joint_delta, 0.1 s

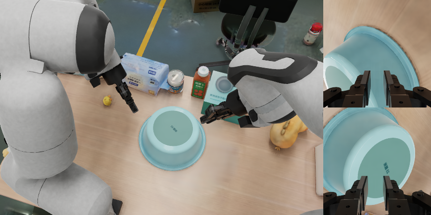R joints 35 -13 -19 -156 48 134 82, 339 -42 187, -14 58 -80, -48 67 57, 18. L joints -12 15 24 -136 -36 108 -136, 363 218 110, -41 -58 -71, 62 39 -68, 16. Camera -109 -14 968, 49 13 -86, 26 -97 0

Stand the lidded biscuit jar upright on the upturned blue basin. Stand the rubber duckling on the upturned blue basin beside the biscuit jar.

R517558530590400476514541 L494482503520563517576500
